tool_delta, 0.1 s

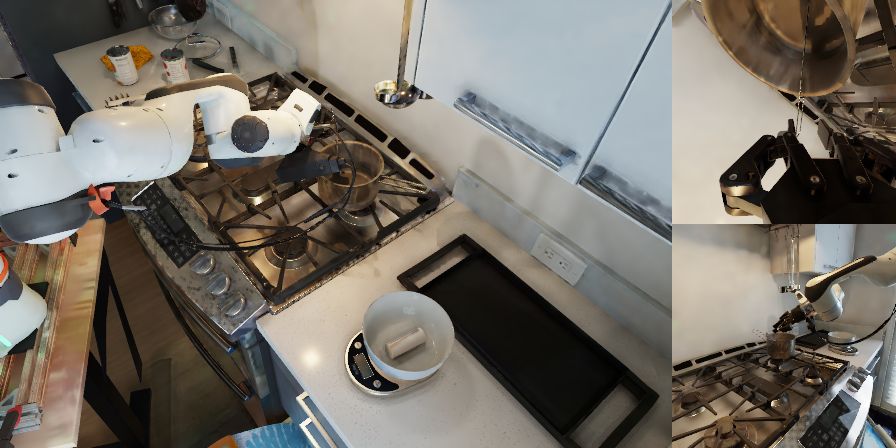R -23 729 955, 38 55 74, -90 40 16, 36. Camera 940, 1 74 67, 100 -1 0

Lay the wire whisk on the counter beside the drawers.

R499500526500501500499
